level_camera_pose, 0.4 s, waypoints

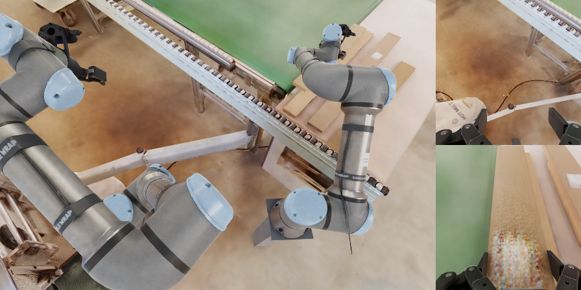R 633 889 1057, 44 77 46, 72 0 -69, 82. L -412 539 518, -3 89 46, 100 0 6, 88. Camera 962, -1 88 48, 100 1 0
R658722514544577546572500431082 L397635379497589546600500506088

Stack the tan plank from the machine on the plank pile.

R687721491544577546572500431042
